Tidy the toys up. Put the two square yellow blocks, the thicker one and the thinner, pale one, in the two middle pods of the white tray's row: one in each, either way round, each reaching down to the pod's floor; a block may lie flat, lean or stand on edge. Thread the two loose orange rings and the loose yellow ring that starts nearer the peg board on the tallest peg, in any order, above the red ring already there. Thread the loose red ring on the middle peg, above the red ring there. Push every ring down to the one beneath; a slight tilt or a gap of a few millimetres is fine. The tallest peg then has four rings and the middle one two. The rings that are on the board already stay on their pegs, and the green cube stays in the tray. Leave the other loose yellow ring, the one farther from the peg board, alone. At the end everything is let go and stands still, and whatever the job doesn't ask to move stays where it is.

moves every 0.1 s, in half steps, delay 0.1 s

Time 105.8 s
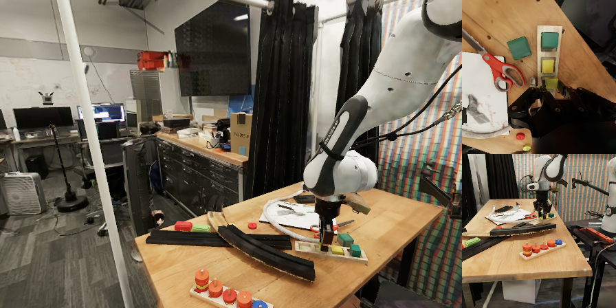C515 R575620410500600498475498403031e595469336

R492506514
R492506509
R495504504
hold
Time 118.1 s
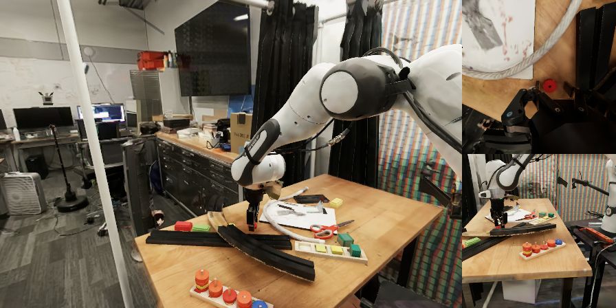C515 R521626450500600500471500404059e568496362

R496498507
R499496506
hold
hold
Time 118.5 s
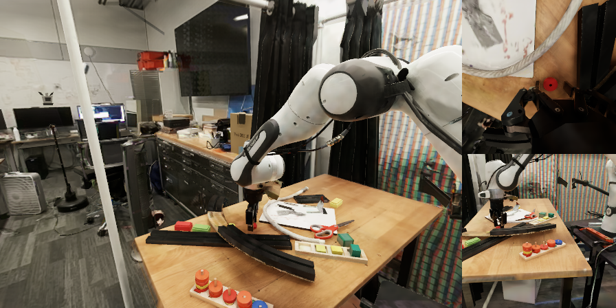C515 R521626451500600500471500404059e568496362

hold
hold
hold
hold
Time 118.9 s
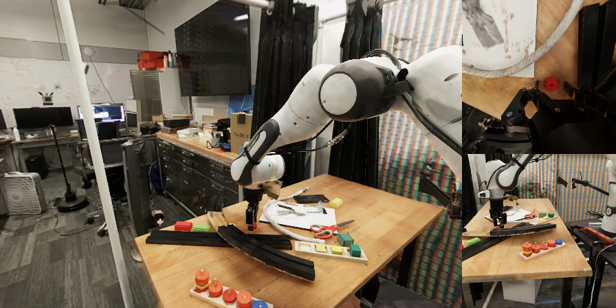C515 R521626451500600500471500404059e568496362

hold
hold
hold
hold
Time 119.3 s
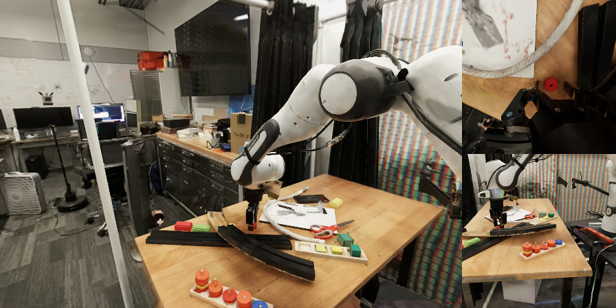C515 R521626451499600500471500404059e568496362

hold
R501500498501500498460
R500500500501500498460
R500500500501500498460
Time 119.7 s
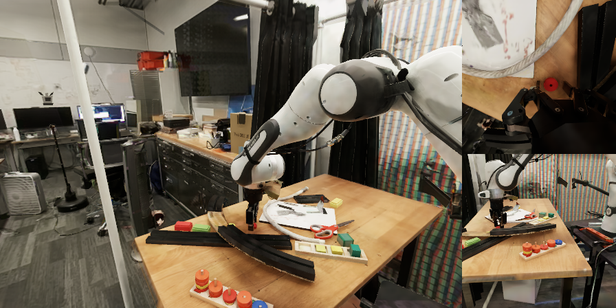C515 R521626451500600500471500404051e568496362

R500500500501500498460
R500500500501500498463
R501500498501500498465
R501500498501500498465
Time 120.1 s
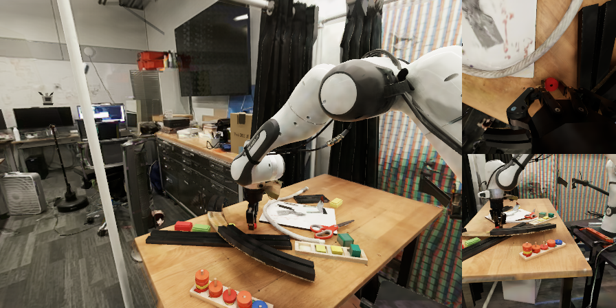C515 R521626451500600500471500404035e568496362

R501480498501500498465
R501458498
R501414498
R504376498
R501366462
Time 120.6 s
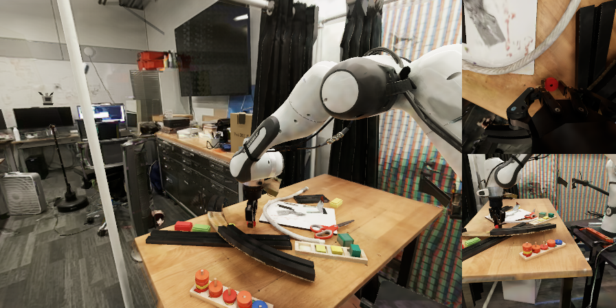C515 R520621451499600499471499404035e569494361

R498374426501504498490
R497416395
R502456379500504496490
R506484375500504496490
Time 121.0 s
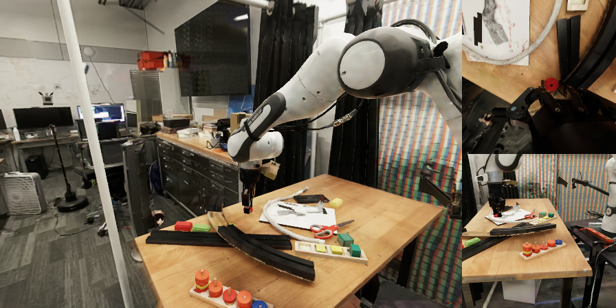C515 R516605445498600499471499404035e572486353

R513496408502504497490
R512496415505504498490
R510494414505504498490
R504492403507504499490
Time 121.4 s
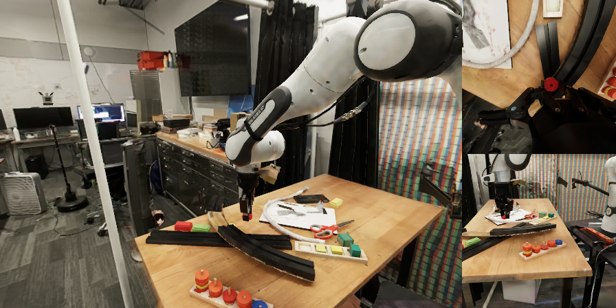C515 R514605431500600497471497404035e574480346

R504490420506504501490
R502488416506504501490
R502488411506504501490
R501490402506504501490
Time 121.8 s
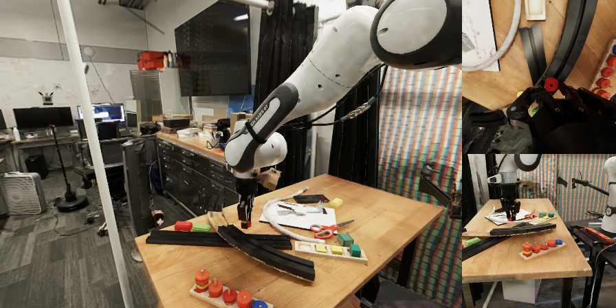C515 R513605421501600497470498405035e575477342

R502490419506504501490
R502490416506504501490
R503490414506504501490
R501490404506504501490
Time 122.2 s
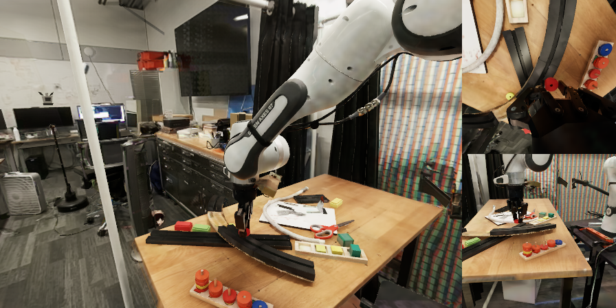C515 R510605408501600498469498405035e577474336

R503490421505502503490
R502490419505502503490
R502490416505504503490
R500492406505504503490
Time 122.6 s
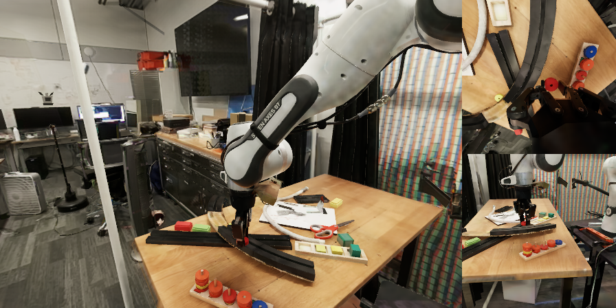C515 R508604396501600497468498405035e580471331

R502492423505504503490
R501492420506502501490
R501494418506504501490
R499496408505504503490
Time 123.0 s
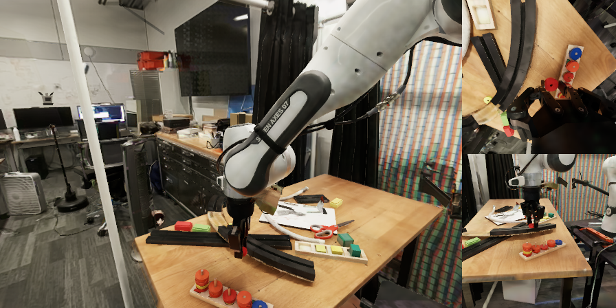C515 R506604386501600497468498405035e581469328

R501496425507502504490
R502510432507502504490
R505520443505502503490
R506526448505502503490
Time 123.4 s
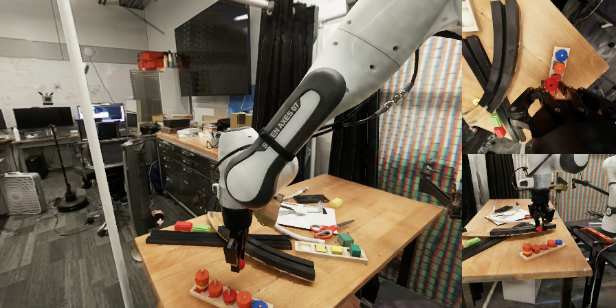C515 R504606373501600498467498406035e583468324

R501530462505502503490
R494530474505502503490
R494524485
R490524494
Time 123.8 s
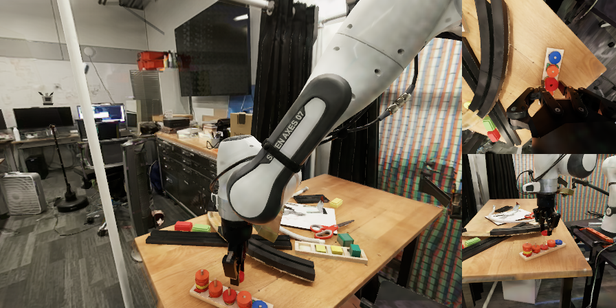C515 R503609367501600498467498406035e582468323

R488522498
R487522499
R487518499
R484516500
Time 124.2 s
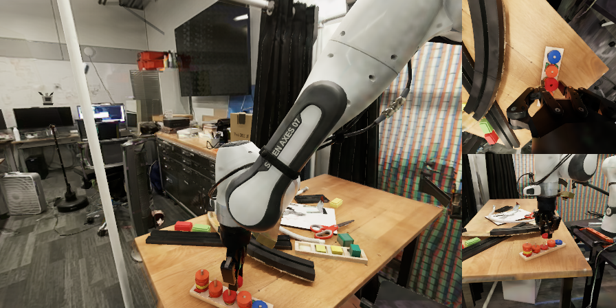C515 R502612367501600498467499406035e580469324

R481516501
R480516503
R480516503
R485514503
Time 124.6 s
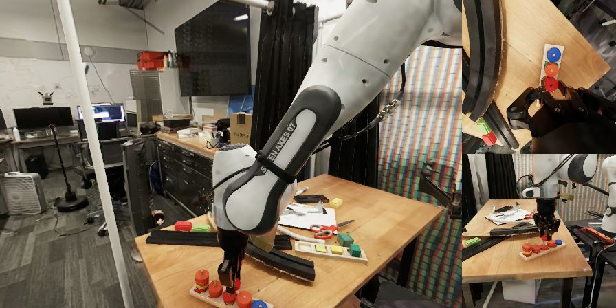C515 R501613366501600498467499406035e578470325

R489510503
R492506502
R493504501
R495502502
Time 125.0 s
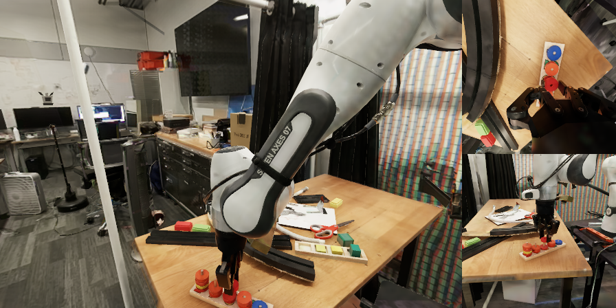C515 R500614367501600498467499406035e576471326

R496504500
hold
hold
hold
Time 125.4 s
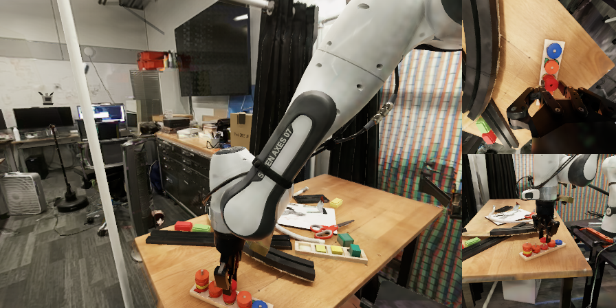C515 R499615367500600500466500406035e576471326

hold
R503498499
R504498500
R503498499
R503498499
R504498500
R503498499
R503498499
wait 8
R501500503
R500504504
R500506504
R500508504
R497510505
R495512504
R493512505
R491514504
R489516503
R488516505
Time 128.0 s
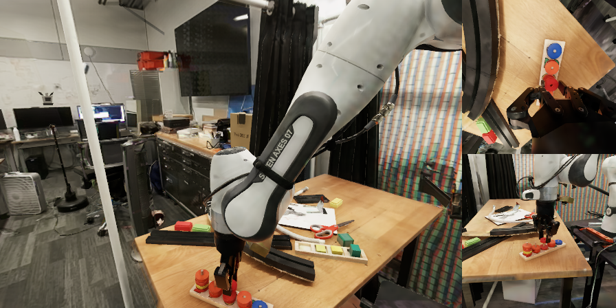C515 R499615367500600500466500406035e576471326

R488518505
R488518505
R491522504
R494528503
R495532502
R497536501
R497538501
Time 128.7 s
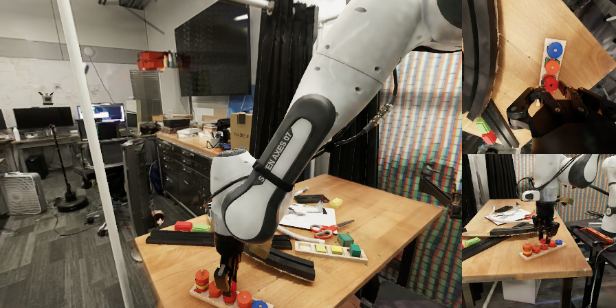C515 R499616367499600500466500406035e575472326

R497536501
R495534502
R495534502
R495534502
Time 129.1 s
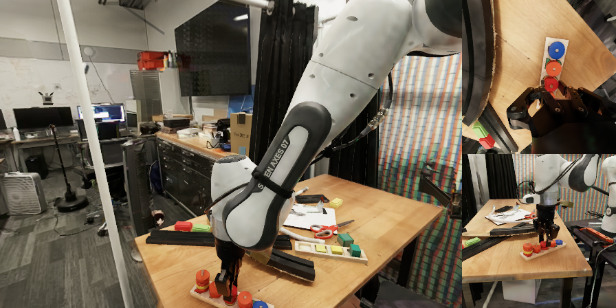C515 R499619367500600500466500406035e573473327

R494534503
R494536503
R494542503
R495542502
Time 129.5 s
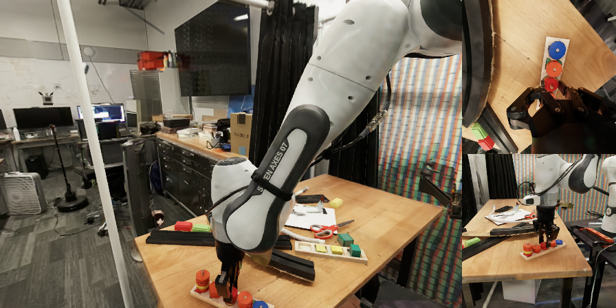C515 R499620367499600500466500406035e572473327

R495542502
R500500500500500500490
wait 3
R500500500500500500519
R500500500500500500519
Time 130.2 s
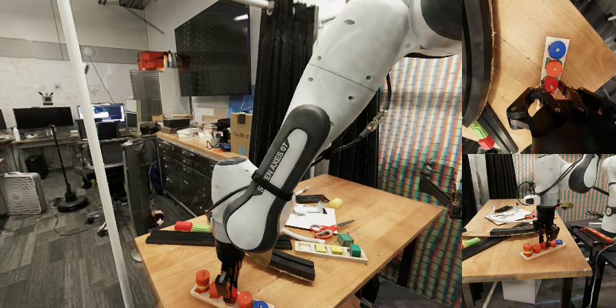C515 R499620367499600501466500406035e572473327

R500500500500500500519
R500500500500500500512
hold
hold
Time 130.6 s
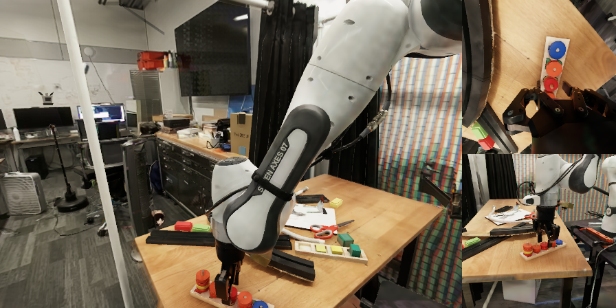C515 R499620367499600501466500406054e573473327

hold
R500482500
R500464500
R504428498500500500508
R511398493499500497508
R523380488499500497525
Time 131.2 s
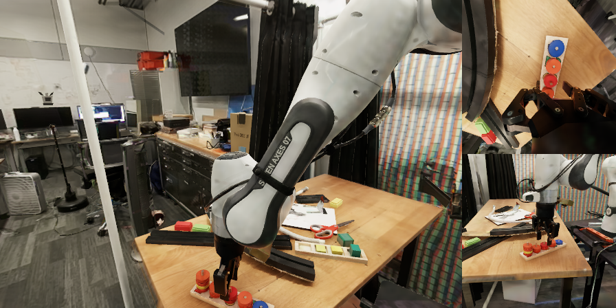C515 R498615367498600501466500406059e576471326

R533372482499500497520
R537392480499500497517
R536416481499500497508
R527452485
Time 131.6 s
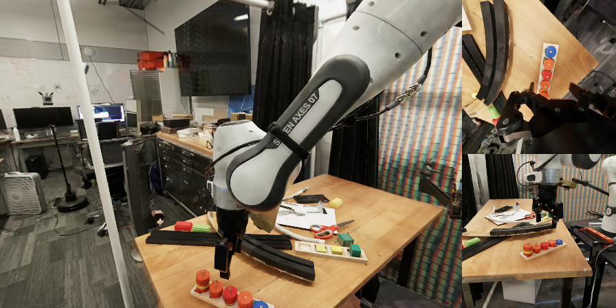C515 R501598366498600501467501406082e587466319

R519480490
R513498493
R507504495
R504504498
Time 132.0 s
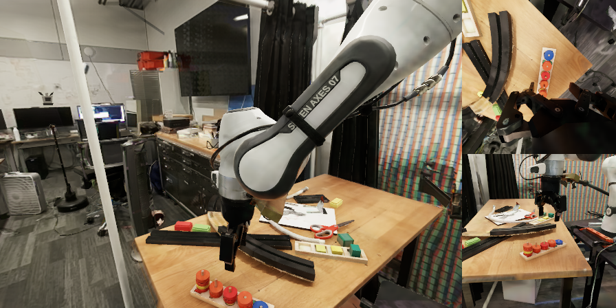C515 R503594365498600502467501406082e593465316

hold
hold
hold
hold
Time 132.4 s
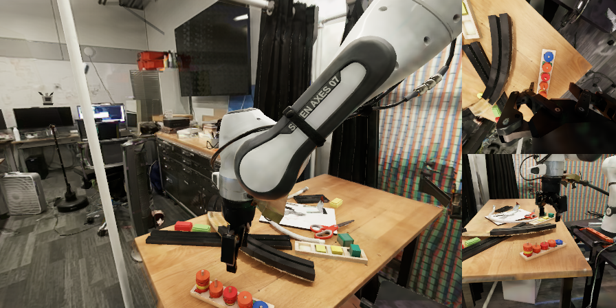C515 R504594364499600501467501406082e593465316

R495498502
R495498502
R495500502
R496500502
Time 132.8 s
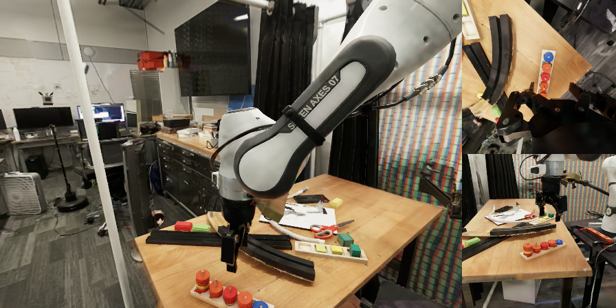C515 R504594364499600501466501406082e593465316

R497502501
hold
R498504499
hold
hold
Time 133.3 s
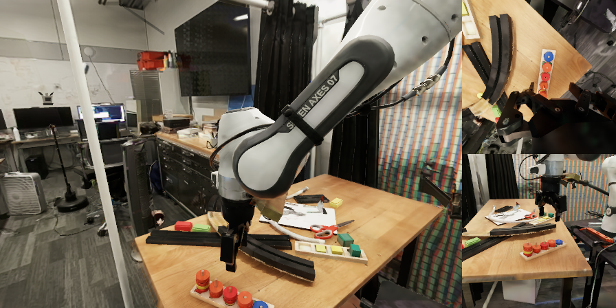C515 R504594364499600501466501406082e593465316

hold
hold
hold
hold
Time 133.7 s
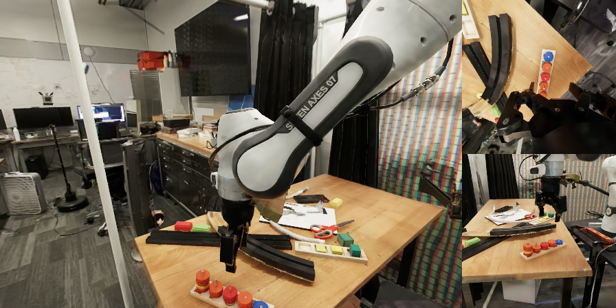C515 R503594364499600501467501406082e593465316

hold
hold
hold
hold
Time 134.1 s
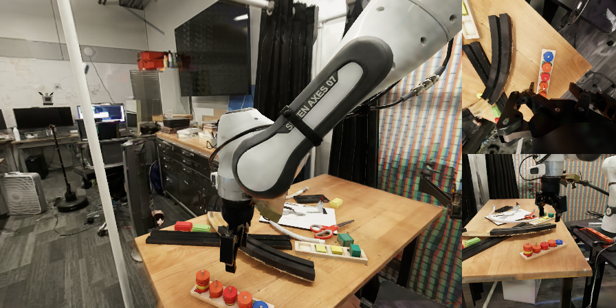C515 R503594364499600501467501406082e593465316

hold
hold
hold
hold
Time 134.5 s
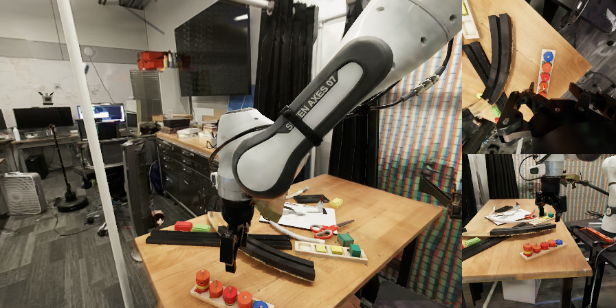C515 R503594364499600501467501406082e593465316

done
